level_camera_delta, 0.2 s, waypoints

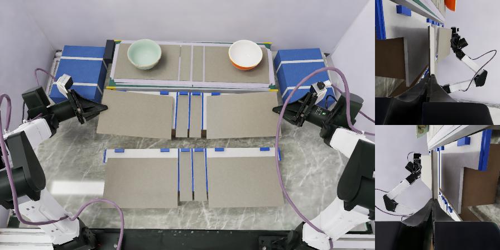R 292 769 399, -80 16 57, 20 98 0, 2. L -273 773 410, 84 17 51, 17 -98 3, 2. Camera 914, 0 91 41, 100 0 0

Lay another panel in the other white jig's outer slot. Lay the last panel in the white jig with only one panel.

R496520494499500501498 L504515500504501502498
